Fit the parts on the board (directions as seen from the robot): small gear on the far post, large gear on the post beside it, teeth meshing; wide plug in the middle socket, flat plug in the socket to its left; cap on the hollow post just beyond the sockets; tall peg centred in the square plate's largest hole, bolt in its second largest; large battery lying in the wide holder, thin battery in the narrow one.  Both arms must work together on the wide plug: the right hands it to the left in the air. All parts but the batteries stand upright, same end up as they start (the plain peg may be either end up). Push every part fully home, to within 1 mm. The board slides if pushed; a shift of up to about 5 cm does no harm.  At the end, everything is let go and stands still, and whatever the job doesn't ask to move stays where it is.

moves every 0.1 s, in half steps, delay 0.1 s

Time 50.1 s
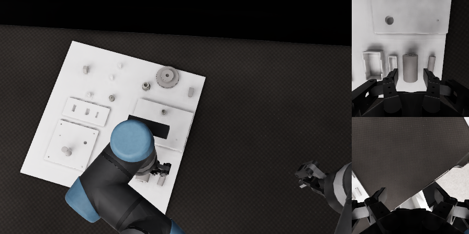C574 R565702269501600499575499433085 L479764294500600500596500473046

L498550500
L498536500
L498520500
L498510500
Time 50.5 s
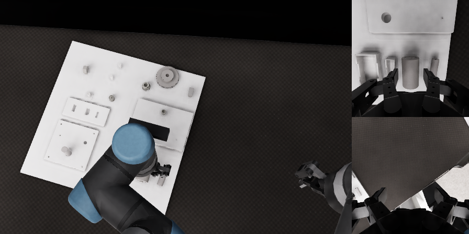C574 R565702269501600499575499433085 L479770294500600500596500473046

hold
hold
hold
L500496500
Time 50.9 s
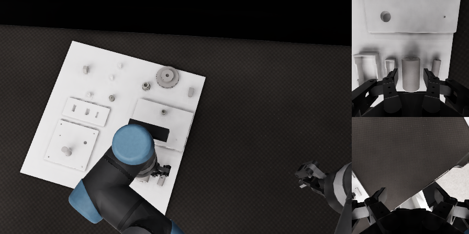C574 R565702269501600499575499433085 L478771294500600500596500473046

L500496500
L500496500
L502496500
L502496500
L502496502
hold
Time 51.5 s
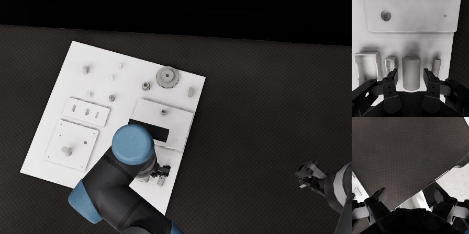C574 R565702269501600499575499433085 L478770294500600500596500473046

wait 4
L502500500500500502460
L500500500500500502460
L500502500500500502460
hold
